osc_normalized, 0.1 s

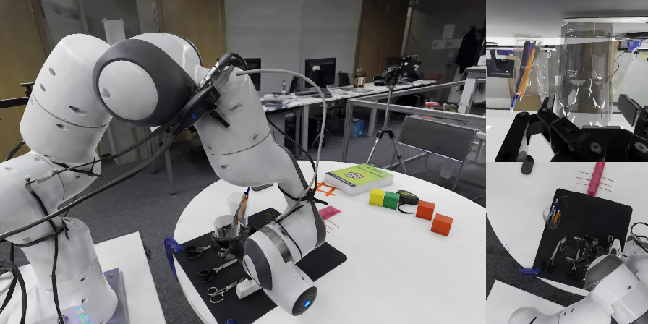R 390 48 92, -6 99 -11, -100 -6 1, 85. Camera 132 -586 579, 42 83 -37, 89 -46 -3

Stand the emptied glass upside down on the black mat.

[-0.002, 0.006, -0.001, 0.000, 0.000, 0.000, -0.99]
